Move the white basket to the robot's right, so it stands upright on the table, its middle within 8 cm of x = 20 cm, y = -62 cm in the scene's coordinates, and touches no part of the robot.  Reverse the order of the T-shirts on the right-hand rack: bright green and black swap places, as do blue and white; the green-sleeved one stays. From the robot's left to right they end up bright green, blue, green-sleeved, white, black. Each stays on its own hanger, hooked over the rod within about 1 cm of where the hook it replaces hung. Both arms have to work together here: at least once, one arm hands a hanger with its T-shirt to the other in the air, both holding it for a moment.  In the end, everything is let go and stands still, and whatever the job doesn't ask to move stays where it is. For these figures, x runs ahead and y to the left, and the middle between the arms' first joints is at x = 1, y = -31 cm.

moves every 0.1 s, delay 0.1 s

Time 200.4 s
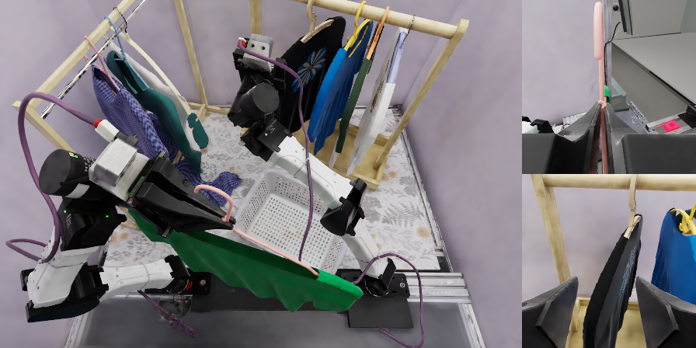C558 R503611402535479591593500465061 L487586286589469467466501406005

R498504502
R496507503
R496507503
R497506503
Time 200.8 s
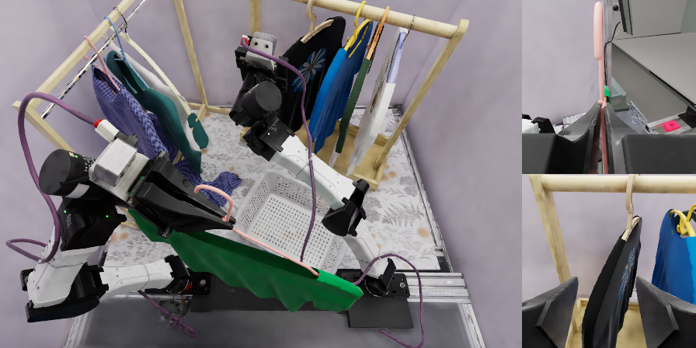C558 R504610401535479592594501465061 L487586286589469467466501406005

R497506503
R497506503
R497506503
R497505503
R497505503
R497505502
R497505502
R497505502
R497505502
R497505502
R498504502
R498503501
hold
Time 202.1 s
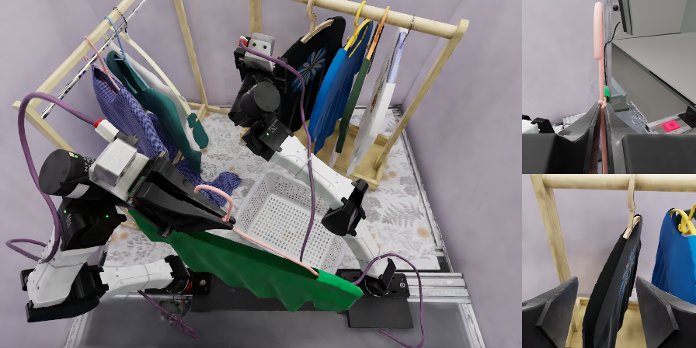C558 R503611402534480592594500465061 L487586286589469467466501406005

hold
hold
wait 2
R503503503502502502500
R505507507502504503500
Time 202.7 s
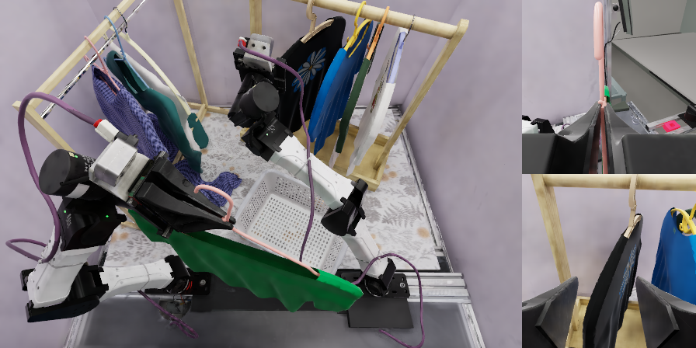C558 R503611402534480592594499465061 L487586286589469467466501406005

R507519515502506502500
R509528521501509501500
R511524518500508500500
R514525520500509501500
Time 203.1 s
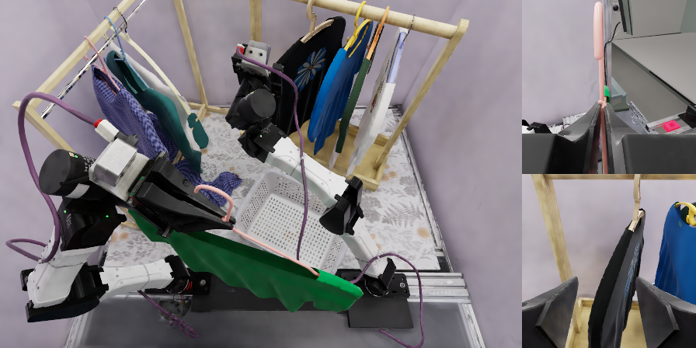C558 R501617406537478590593501462061 L487586286589469467466501406005

R516525519499509501500
R516517513500508502500
R519518514499509502500
R521517512499509501500
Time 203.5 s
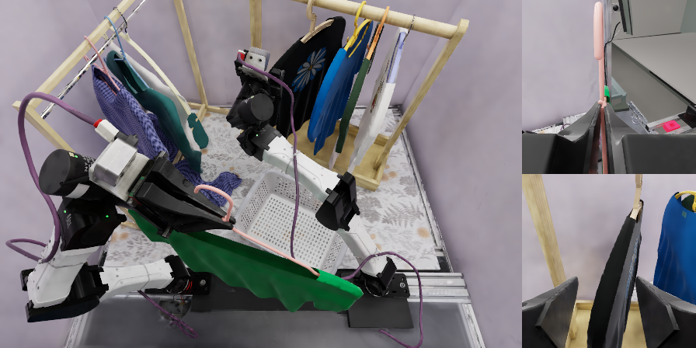C558 R503625411541478588591501458061 L487586286589469467466501406005

R520512508499508502500
R522510505498508501500
R523507502498508501500
R520505500498506501500
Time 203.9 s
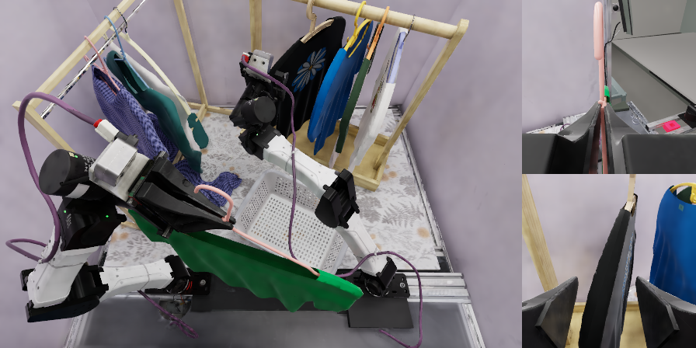C558 R506629414546477586588501453061 L487586286589469467466501406005

R522501498499506502496
R524497496499505503500
R526490494501505504500
R528484493501505505484
